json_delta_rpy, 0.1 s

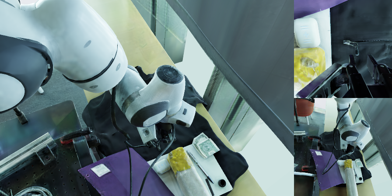R 592 54 71, 0 1 -100, -2 100 1, 27. Camera 388 -301 862, 22 55 -81, 93 -37 0

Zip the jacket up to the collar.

{"arm": {"position": {"x": -0.3, "y": 0.1, "z": 0.4}}}
